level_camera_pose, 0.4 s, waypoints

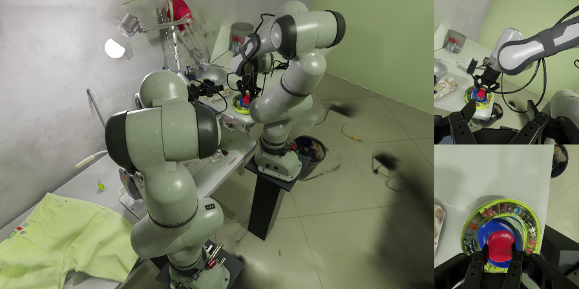R 156 938 1140, 0 100 -1, 81 -1 -58, 38. L -9 702 925, 75 25 61, 65 -49 -59, 88. Camera 1064, 0 75 66, 100 0 0
R539734535500600499581499442038 L498676481575525561565451441088

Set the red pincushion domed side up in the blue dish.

R539735535500600499581499442060
